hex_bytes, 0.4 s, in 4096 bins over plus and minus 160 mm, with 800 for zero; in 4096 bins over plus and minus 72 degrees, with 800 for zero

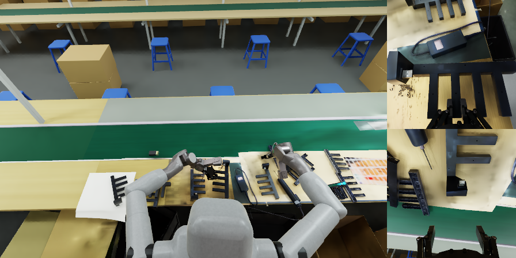R 470 1059 683, 4 90 44, -99 9 -9, 70. L 122 1108 573, 66 75 -5, -11 2 -99, 14. Camera 1217, -1 75 66, 100 2 0

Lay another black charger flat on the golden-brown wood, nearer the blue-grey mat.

80080080080080080000065A78BAFE86A8E1796FFF
